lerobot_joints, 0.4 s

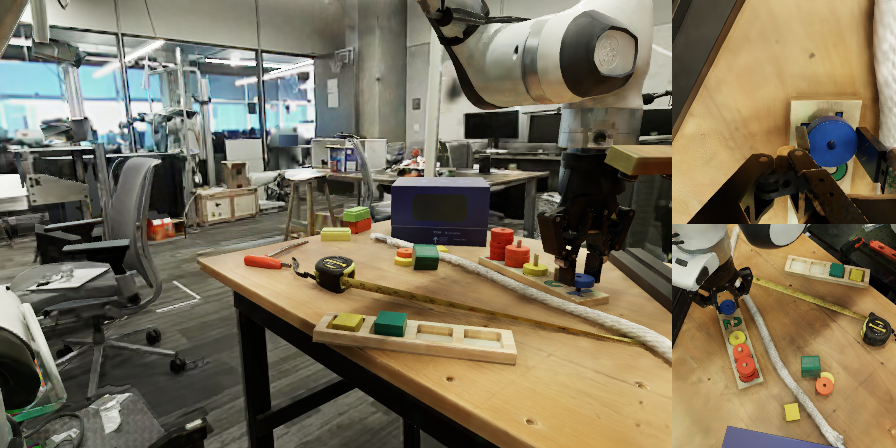R joints -3 31 -6 -97 5 127 -79, 665 -90 36, -1 0 -100, -92 38 1, 36. Camera 63 -305 233, 62 75 -21, 77 -64 -2
{"j1.pos": -2.9, "j2.pos": 31.2, "j3.pos": -5.7, "j4.pos": -96.8, "j5.pos": 4.9, "j6.pos": 126.6, "j7.pos": -78.8, "grip.pos": 43}

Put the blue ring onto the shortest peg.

{"j1.pos": -2.9, "j2.pos": 31.9, "j3.pos": -5.7, "j4.pos": -96.7, "j5.pos": 5.0, "j6.pos": 127.7, "j7.pos": -78.8, "grip.pos": 0}
